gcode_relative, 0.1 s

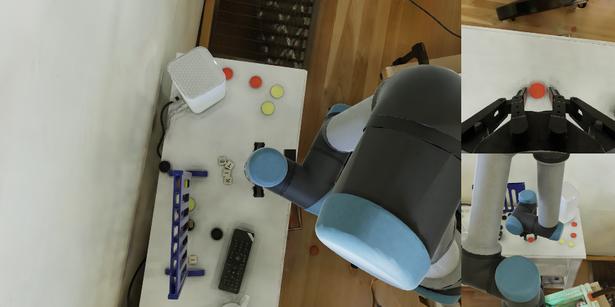R 366 -119 22, 0 0 -100, 20 98 0, 40. Camera 440 -107 1088, -1 -6 -100, -98 18 0

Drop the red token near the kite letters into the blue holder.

G91 G1 X-0.2 Y0.1 Z-0.4 A0.0 B0.0 C0.0 S40.3
